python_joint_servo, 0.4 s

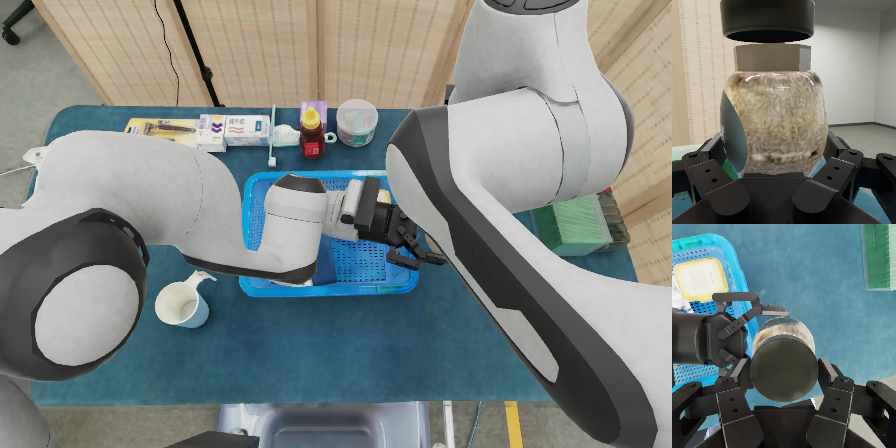R joints 4 -7 11 -122 -7 111 -23, 487 -155 309, -3 -15 -99, -8 -98 16, 59. L joints 13 42 -34 -116 -88 106 108, 479 -169 197, -15 -98 12, -99 15 0, 82. Camera 215 15 826, 39 2 -92, 10 -99 2
right.servo_j([0.062, -0.120, 0.184, -2.134, -0.127, 1.944, -0.402])
right.gripper.move(0.059)
left.servo_j([0.229, 0.728, -0.599, -2.033, -1.528, 1.845, 1.892])
left.gripper.move(0.082)

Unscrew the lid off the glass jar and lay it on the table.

right.servo_j([0.067, -0.132, 0.176, -2.130, -0.116, 1.926, -0.414])
right.gripper.move(0.019)
left.servo_j([0.228, 0.735, -0.599, -2.028, -1.535, 1.850, 1.899])
left.gripper.move(0.042)
